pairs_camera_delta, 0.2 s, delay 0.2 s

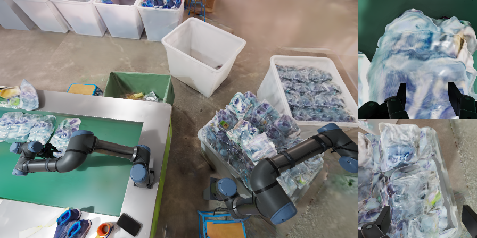R 915 228 943, 23 36 91, 46 78 -42, 88. L -991 302 1366, 33 37 87, 28 84 -46, 55. Camera 1428, 0 -48 -88

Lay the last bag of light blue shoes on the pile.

R: position x=+0 y=+0 z=+0 rotation rx=+0.1 ry=+0.0 rz=+0.0 | L: position x=+7 y=+8 z=+19 rotation rx=+0.0 ry=-0.1 rz=+0.0
